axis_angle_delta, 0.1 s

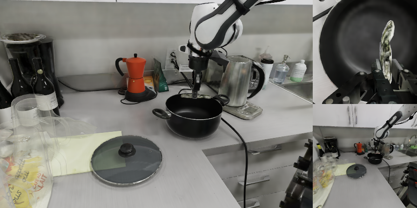R 629 -55 153, -1 0 -100, -55 83 0, 21. Camera 256 654 515, 56 -69 -46, -77 -64 2

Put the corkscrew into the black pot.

position: 0.1 -0.1 -4.1; rotation: -0.19 -0.98 0.07 0.4; gripper: 0.0
